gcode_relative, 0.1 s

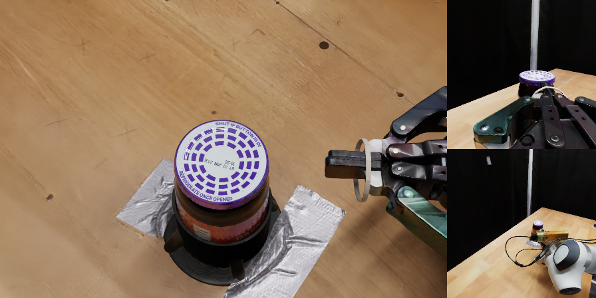R 607 170 139, 71 -71 3, -71 -71 1, 0. Camera 807 270 572, -30 -34 -89, -74 67 0

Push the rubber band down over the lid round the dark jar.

G4 P0
